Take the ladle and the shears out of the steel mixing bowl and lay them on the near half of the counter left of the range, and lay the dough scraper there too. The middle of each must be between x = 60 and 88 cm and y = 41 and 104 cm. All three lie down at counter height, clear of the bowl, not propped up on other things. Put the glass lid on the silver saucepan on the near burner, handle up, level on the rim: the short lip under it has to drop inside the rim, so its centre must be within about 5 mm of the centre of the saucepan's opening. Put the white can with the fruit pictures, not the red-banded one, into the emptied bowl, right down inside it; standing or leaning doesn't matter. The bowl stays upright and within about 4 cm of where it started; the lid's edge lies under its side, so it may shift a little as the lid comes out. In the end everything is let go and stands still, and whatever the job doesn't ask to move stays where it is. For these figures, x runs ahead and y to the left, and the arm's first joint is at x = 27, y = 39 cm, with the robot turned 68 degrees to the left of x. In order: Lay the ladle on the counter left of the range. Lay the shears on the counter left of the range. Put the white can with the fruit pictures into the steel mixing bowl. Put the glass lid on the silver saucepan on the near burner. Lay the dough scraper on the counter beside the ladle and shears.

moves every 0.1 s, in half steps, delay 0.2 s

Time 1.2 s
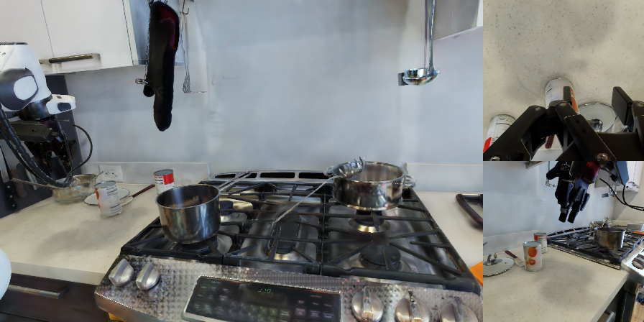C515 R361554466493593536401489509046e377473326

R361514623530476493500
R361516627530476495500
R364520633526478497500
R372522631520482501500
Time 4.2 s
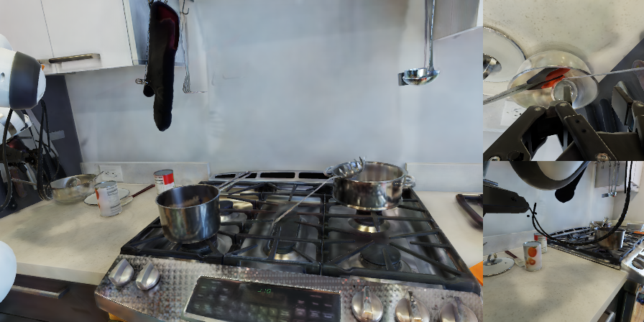C515 R308564513497584555400496500046e385489389

R455522545464540518500
R458530544467538517500
R460538540469534518500
R467550535474528516500
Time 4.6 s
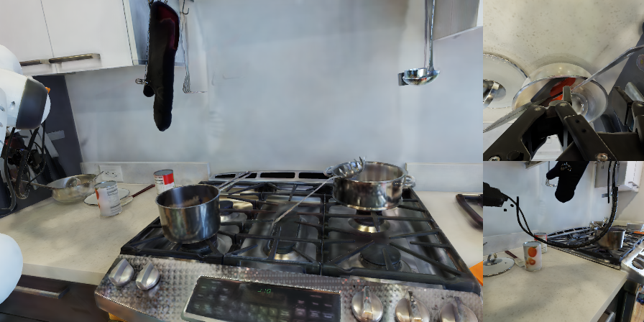C515 R304567518503591541403493522046e379499398

R474554530479522514500
R479552523483516512500
R484532514488510510500
R487522509490508511500
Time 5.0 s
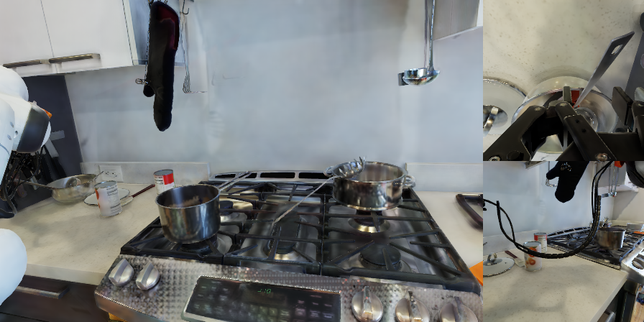C515 R302575522504595532407492535046e372510405

R488514505491508509500
R489510504491508509500
R490510502492506507500
R487512503492506507500
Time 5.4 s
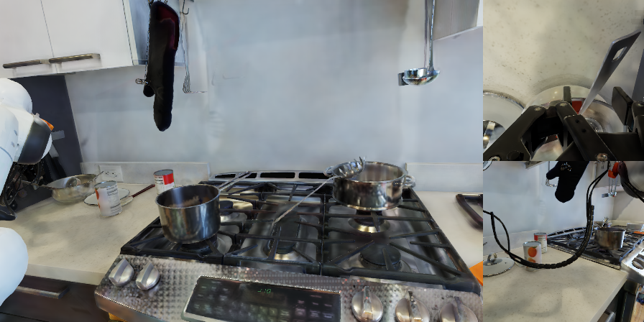C515 R301580524503596529408492539046e370515407

R488512501492506507500
R488512501494506508500
R488508501494504508500
R491502500495502506500
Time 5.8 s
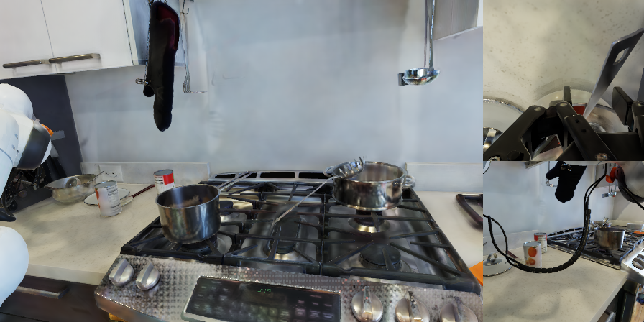C515 R301583525503596527409492541046e368518408

R491496500495502506500
R490494497496500507500
R490492497496500507500
R491492496496500507500
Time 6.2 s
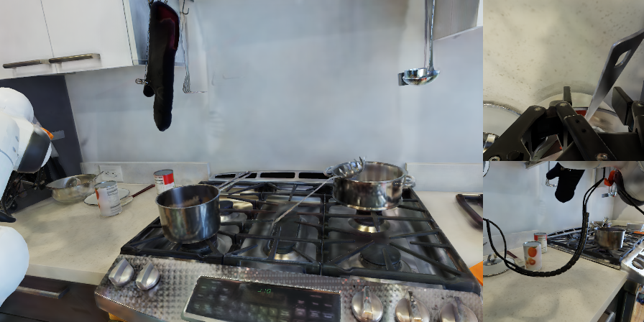C515 R301584525503596526410492542046e368520409

R494492499
R496494498
hold
hold
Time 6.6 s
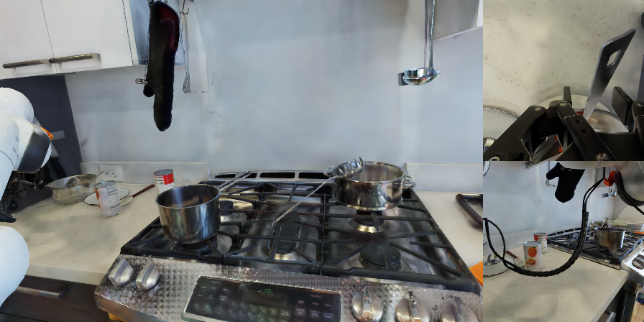C515 R300583525501597525411489544046e368520409

hold
hold
hold
R502498501501500498460
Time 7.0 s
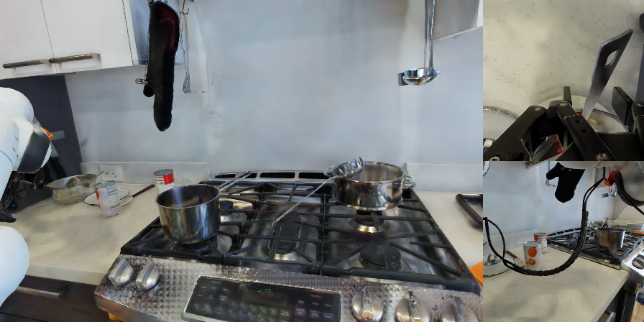C515 R300583525500597524410489543046e368520409

R502498501501500498460
R502498501501500498460
R500498500500500500467
R502498501500500500476
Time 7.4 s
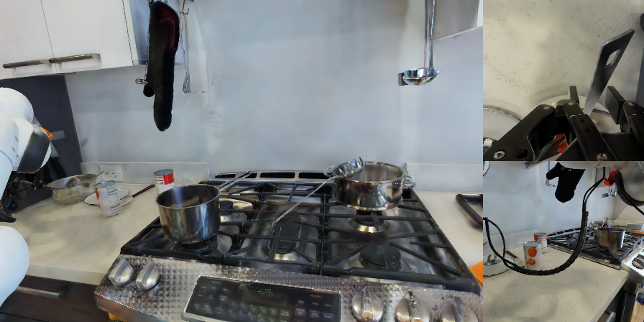C515 R300583525501597525410490543025e367520409

R502498501500500500485
R497480487514500498486
R491460473531498495486
R493458461544500493490
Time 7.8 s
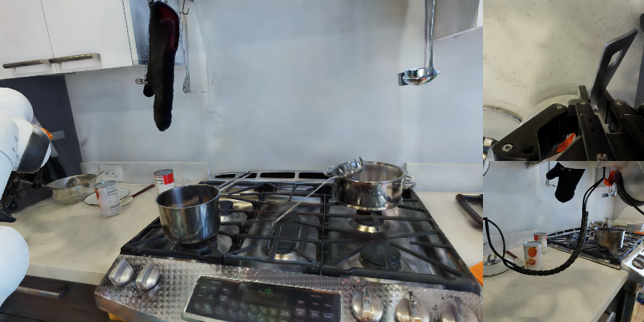C515 R299583525500597525410489542015e368517408

R504466444552500490490
R517486430552500490490
R527506424550500489490
R534520414543494490490
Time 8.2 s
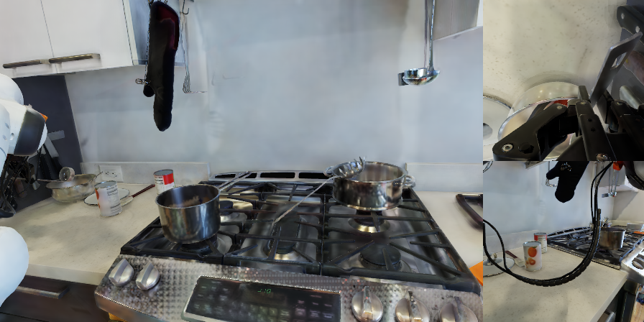C515 R294576524501588548409481537015e371507402

R532522409536488491490
R529520396525478490490
R527514388518470487490
R527510379508462484490
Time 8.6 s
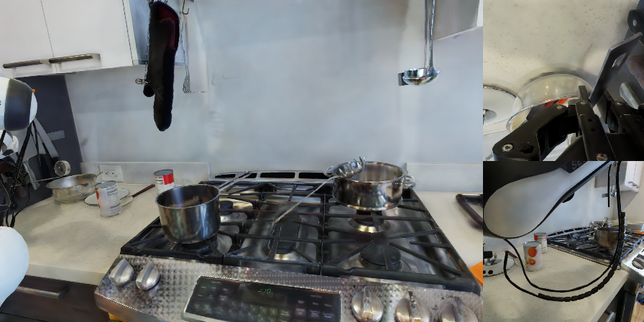C515 R297579516503577564406479529015e374496394

R529510374504456484490
R531510370500452482490
R536512370499448479490
R535528372496450480490
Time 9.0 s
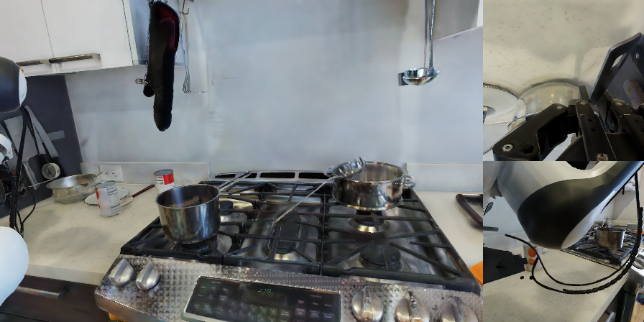C515 R299581503496575566402486510015e377488385

R530542377496452482490
R520540401496464487490
R516554414496472491490
R509560428494476495490
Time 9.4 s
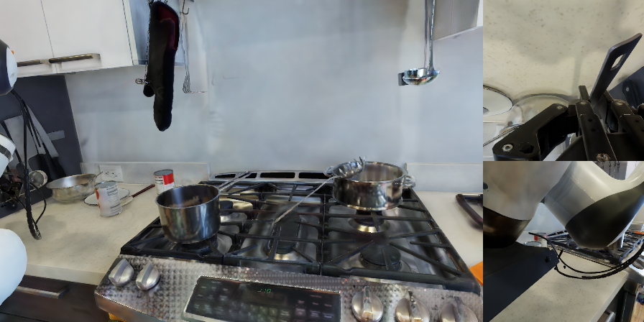C515 R303585489489577563401494490015e380482378

R505566436495480497490
R504564442494482499490
R500548455495488502490
R494544463496490504490
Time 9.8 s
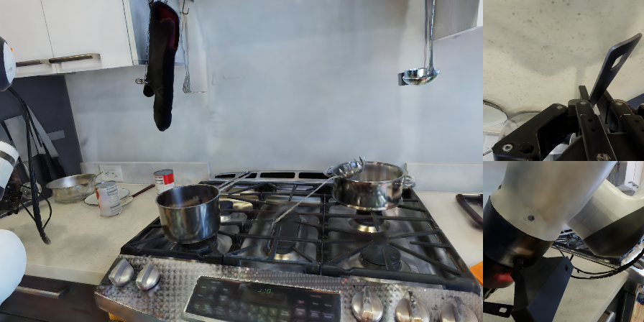C515 R305592483487578561402499481015e380481377

R490542470496492504490
R487542473495494506490
R487542473495494506490
R484540474496494507490
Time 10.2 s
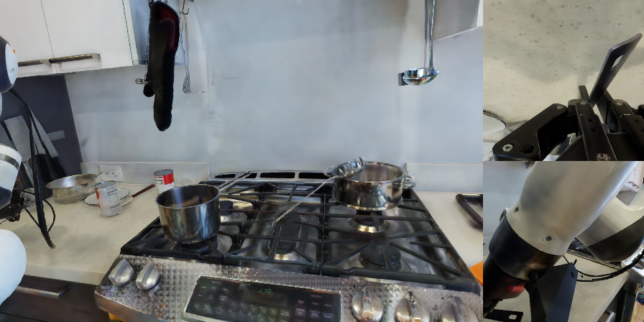C515 R307596481487579560402500479015e381482378

R483536476496494507490
R482536478496494507490
R482534478497494505490
R479528479497494505490
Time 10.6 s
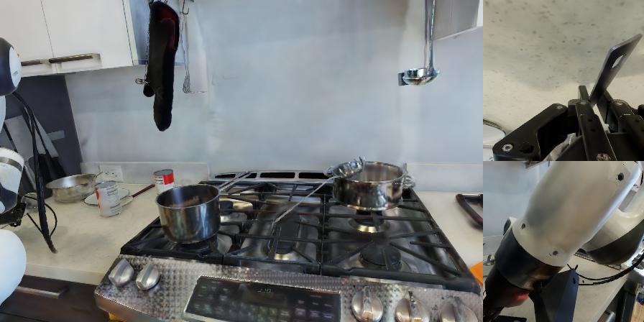C515 R307600480486579560402499479015e381483380

R479522480497496505490
R478516482496496507490
R477514484497496505490
R477512484497494505490
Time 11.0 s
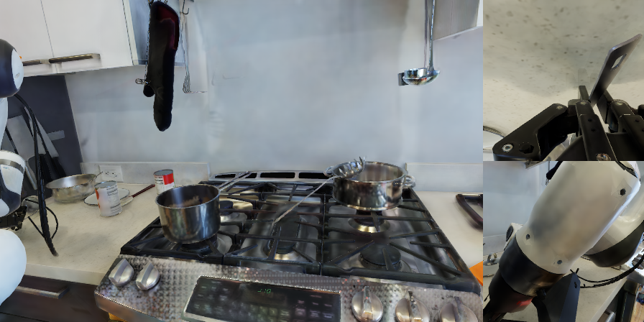C515 R308602480486579560402499479015e381484381

R477514484497494505490
R480512486497496505490
R487510491
R492506494
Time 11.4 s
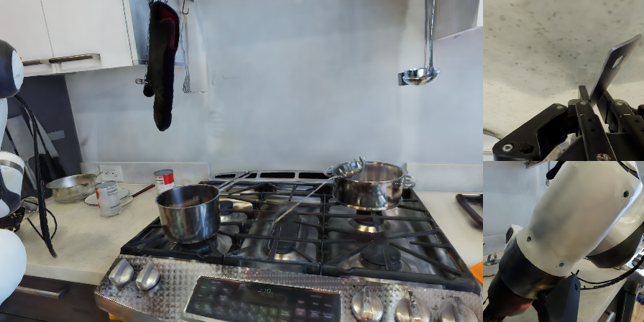C515 R306603478484579559403498477015e380484381

R496504496
R497502496
hold
hold
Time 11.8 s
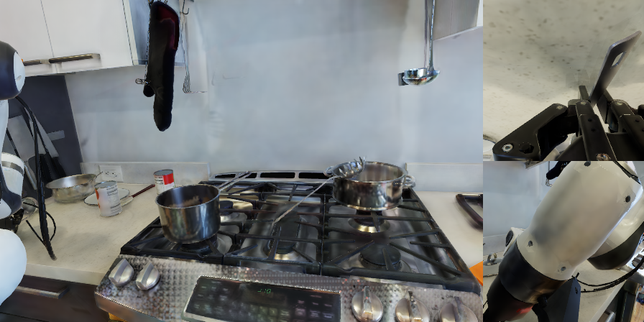C515 R305603478483579559403496477015e380484382

hold
hold
R504498500
R504498500
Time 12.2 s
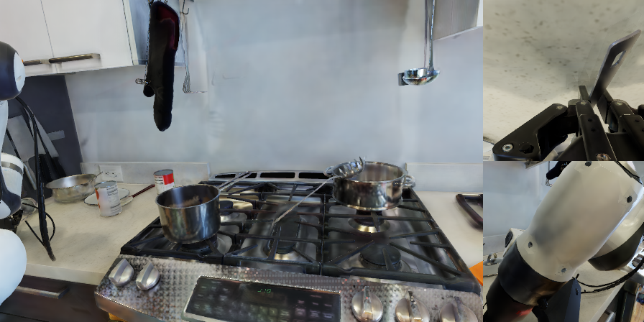C515 R304603477483579558403496477015e380484382

R504498500
R504500500
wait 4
R501500498500500500532
R501500498500500500532
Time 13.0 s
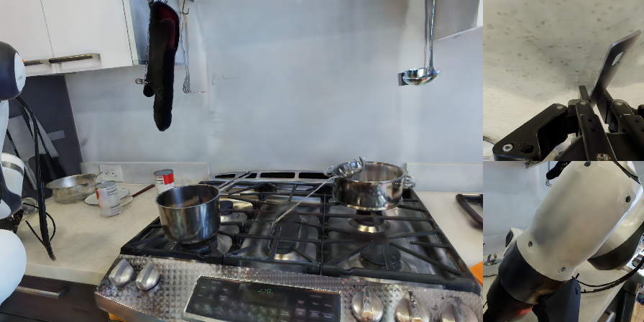C515 R305603478483579558403496477015e380484382

R503500499500500500531
R503500499500500500522
R503500499500500500513
hold
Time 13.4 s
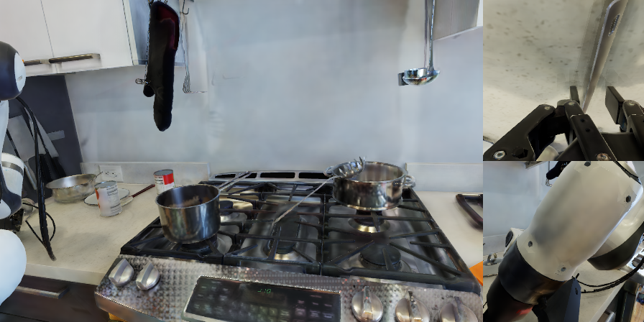C515 R305603478483579558403496477042e380484382

hold
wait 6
R503452504499496497500
R504406509501494494500
R522392533502478483500
